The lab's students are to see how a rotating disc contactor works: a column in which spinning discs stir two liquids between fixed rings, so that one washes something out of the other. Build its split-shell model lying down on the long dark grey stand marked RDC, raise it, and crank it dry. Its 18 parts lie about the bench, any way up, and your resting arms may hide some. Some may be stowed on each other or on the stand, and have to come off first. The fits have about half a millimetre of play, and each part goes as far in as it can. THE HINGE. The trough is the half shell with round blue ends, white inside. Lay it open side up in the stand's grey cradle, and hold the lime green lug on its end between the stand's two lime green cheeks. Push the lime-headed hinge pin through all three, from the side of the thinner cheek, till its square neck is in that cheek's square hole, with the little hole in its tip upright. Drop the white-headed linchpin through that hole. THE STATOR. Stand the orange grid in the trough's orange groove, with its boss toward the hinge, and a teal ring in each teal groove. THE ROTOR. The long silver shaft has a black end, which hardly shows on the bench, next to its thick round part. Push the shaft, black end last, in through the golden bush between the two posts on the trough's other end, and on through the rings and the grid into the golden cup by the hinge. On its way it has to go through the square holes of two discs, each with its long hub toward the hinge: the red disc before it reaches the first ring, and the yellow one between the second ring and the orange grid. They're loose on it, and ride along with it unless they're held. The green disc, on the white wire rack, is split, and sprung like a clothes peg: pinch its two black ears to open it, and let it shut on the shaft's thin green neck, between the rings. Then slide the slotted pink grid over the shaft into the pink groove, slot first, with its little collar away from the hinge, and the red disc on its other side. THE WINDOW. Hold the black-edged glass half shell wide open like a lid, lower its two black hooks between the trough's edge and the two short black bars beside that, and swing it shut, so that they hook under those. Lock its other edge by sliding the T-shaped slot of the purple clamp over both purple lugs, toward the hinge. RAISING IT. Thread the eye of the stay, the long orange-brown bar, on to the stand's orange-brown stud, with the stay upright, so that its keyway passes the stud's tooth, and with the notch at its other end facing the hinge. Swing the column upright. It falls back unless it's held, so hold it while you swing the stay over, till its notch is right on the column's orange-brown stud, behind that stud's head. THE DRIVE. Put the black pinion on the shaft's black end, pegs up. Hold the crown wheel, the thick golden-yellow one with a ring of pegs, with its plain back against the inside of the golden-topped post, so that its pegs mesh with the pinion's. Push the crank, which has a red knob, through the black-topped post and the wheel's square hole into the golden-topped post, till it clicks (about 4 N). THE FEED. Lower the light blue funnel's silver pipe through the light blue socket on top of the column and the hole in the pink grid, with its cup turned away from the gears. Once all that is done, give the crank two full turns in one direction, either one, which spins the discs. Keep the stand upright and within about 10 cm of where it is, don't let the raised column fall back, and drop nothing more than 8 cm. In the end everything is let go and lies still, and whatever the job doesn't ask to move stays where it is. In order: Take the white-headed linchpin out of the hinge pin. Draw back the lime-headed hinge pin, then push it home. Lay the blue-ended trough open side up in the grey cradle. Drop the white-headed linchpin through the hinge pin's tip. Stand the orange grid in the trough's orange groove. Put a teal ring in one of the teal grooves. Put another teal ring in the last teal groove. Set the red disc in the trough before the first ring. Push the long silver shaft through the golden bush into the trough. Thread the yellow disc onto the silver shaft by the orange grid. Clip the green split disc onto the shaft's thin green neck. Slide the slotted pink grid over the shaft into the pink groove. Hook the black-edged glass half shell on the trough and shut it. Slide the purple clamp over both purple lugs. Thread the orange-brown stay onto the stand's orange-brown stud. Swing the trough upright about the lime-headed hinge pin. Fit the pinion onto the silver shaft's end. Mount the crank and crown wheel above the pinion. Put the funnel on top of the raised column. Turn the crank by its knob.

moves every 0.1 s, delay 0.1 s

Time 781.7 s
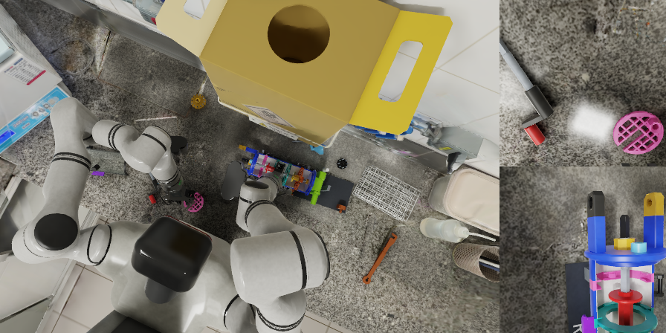C583 R523714269525594524531469590026e512586232 L449719249499594466600500496024e404659292

R496487497 L500512507
R494483495499500501500 L500516505
R494482497e517492488 L500516505
R497489499499502501500 L500509502
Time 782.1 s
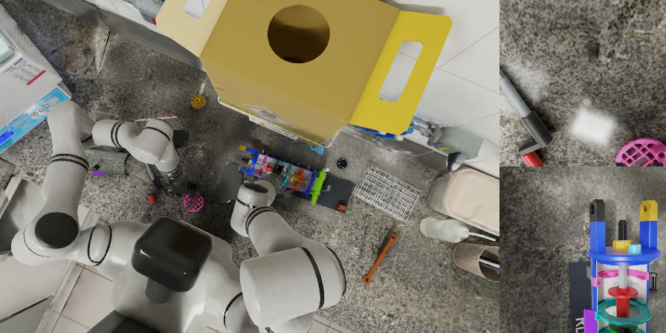C583 R521708267524594523530470590026e515583228 L449725253499594466600500497030e401661291

R499496500 L501508498
L501510496
L501509496
L500507497
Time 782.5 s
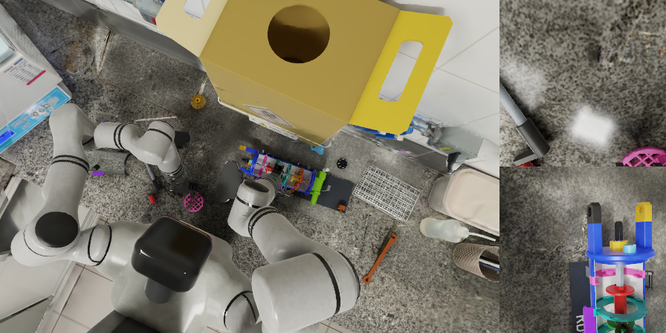C583 R521706267524595522532471590026e518582226 L449728253499594466600500497030e401663290

L500505497
L500505497
L501505497
L501505497
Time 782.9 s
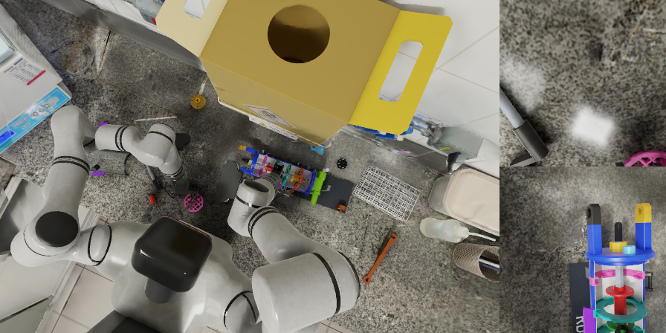C583 R520706267524595522532471590026e518582227 L449730252499594466600500497030e400665289

L501505497
L500503498
hold
hold
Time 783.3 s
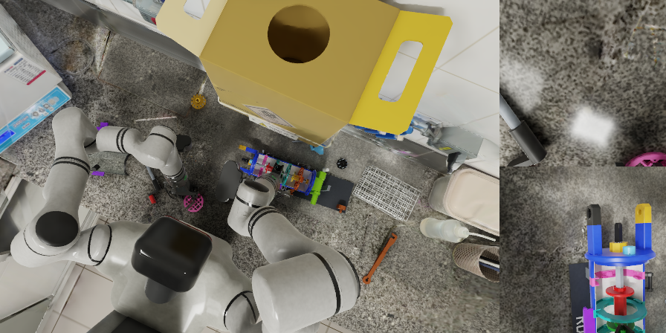C583 R520706267524595522532471590026e518582227 L449732251499594466600500497030e400665288

hold
hold
L500500500500500500469
L500500500500500500469
L500500500500500500482
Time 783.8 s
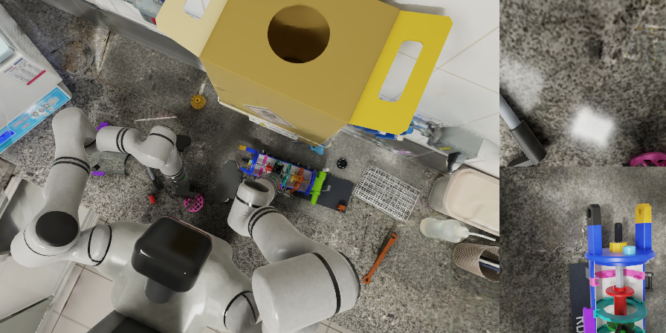C583 R520706267524595522532471590026e518582227 L449732251499594466600500497009e400666288

hold
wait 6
L500500500500500500531
L500500500500500500531
L500500500500500500523
